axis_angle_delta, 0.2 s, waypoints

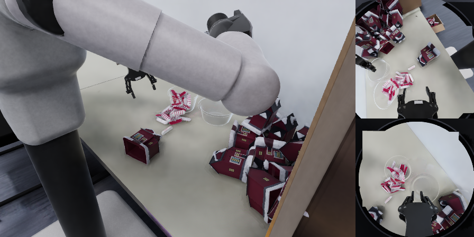R 492 -115 125, 27 27 -92, 76 -65 4, 21. L 318 39 129, 6 -45 -89, -92 31 -22, 70. Camera -115 -579 522, 58 59 -56, 72 -69 2

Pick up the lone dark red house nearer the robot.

right position: 0.1 -0.1 0.1; rotation: -0.72 0.47 0.52 5.9; gripper: 2.0
left position: -1.4 -3.2 -0.4; rotation: 0.38 -0.01 -0.93 10.8
